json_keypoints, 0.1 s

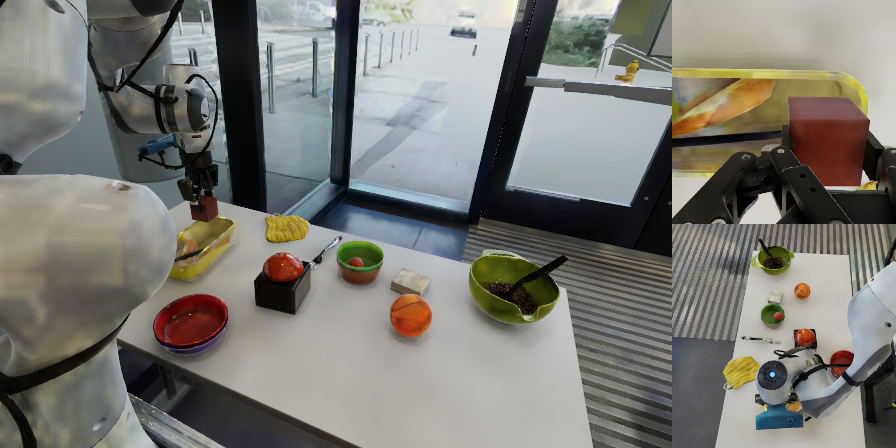R 570 334 127, -1 0 -100, 99 11 -1, 49. Camera -116 -325 599, 80 32 -50, 39 -92 3
{"arm": {"points": [571.1, 334.2, 247.3, 535.5, 330.5, 127.6, 604.4, 337.9, 127.0]}}

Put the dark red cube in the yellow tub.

{"arm": {"points": [571.3, 333.7, 244.4, 556.6, 332.4, 124.5, 585.1, 335.6, 124.4]}}
